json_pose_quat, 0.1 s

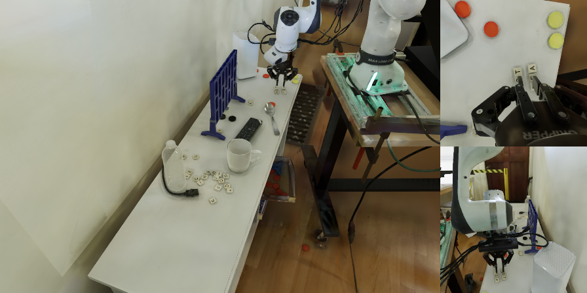R 297 -165 42, -5 -23 -97, -98 21 0, 26. Camera 566 1070 825, 1 -72 -69, -100 0 -1
{"arm": {"position": [0.297, -0.165, 0.042], "rotation": [0.092, 0.624, -0.772, 0.075], "gripper": 0.026}}

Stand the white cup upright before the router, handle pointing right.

{"arm": {"position": [0.310, -0.124, 0.061], "rotation": [0.090, 0.570, -0.814, 0.062]}}
